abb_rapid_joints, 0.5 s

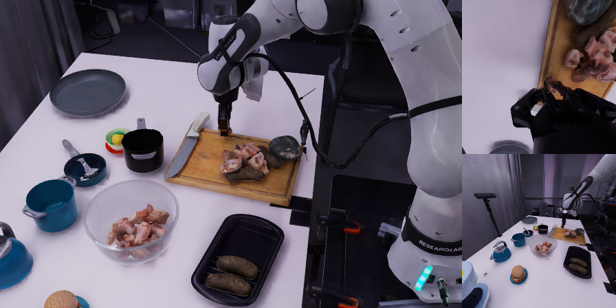R joints -36 42 -3 -104 5 148 -48, 505 -408 61, 2 -1 -100, -10 100 -1, 32. Camera 260 712 970, 15 -74 -66, -98 -20 0
MoveAbsJ [-35.9,42.4,-2.9,-103.7,5.0,147.7,-47.6], vmax, fine, tool0;
g_MoveTo 31.8;

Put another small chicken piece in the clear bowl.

MoveAbsJ [-28.4,27.0,-3.9,-112.8,3.4,140.6,-39.8], vmax, fine, tool0;
g_MoveTo 0.0;
